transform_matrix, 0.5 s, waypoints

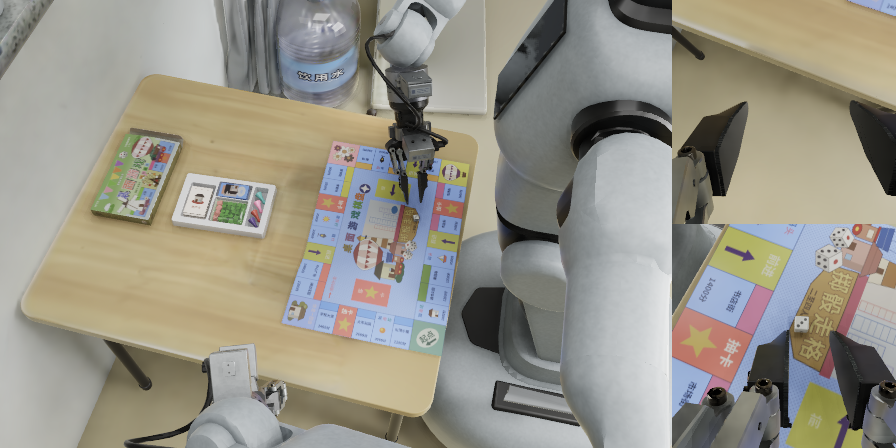R 208 -71 47, -21 55 -81, 93 37 1, 25. L 391 370 143, 17 -47 -87, -94 -34 0, 61. Camera 198 638 1101, 11 -50 -86, -98 -21 -1
right matrix: -0.306 0.928 -0.212 0.208 0.748 0.372 0.549 -0.071 0.589 0.009 -0.808 0.047; gripper: 0.025
left matrix: 0.292 -0.941 0.172 0.391 -0.817 -0.339 -0.467 0.370 0.498 -0.004 -0.867 0.143; gripper: 0.061

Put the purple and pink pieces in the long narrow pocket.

right matrix: -0.273 0.942 -0.196 0.199 0.758 0.336 0.560 -0.057 0.593 0.004 -0.805 0.015
left matrix: 0.291 -0.941 0.172 0.391 -0.817 -0.338 -0.468 0.370 0.498 -0.004 -0.867 0.143
